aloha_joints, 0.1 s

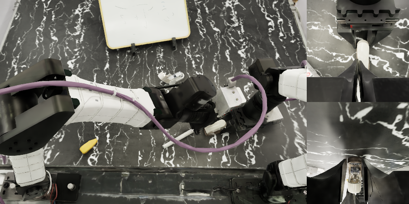R joints 6 86 38 -44 -15 81, 184 -206 12, -6 26 -96, -96 -27 -1, 26. L joints -67 109 65 7 6 4, 180 -157 65, 22 -77 -60, -96 -27 -1, 0. Camera -108 7 707, 47 0 -88, 2 -100 1
[-1.175, 1.895, 1.126, 0.124, 0.097, 0.073, 0.00, 0.112, 1.500, 0.655, -0.764, -0.270, 1.413, 0.29]

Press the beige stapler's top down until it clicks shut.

[-1.194, 1.958, 1.221, 0.097, 0.090, 0.065, 0.00, 0.112, 1.500, 0.655, -0.764, -0.270, 1.413, 0.00]
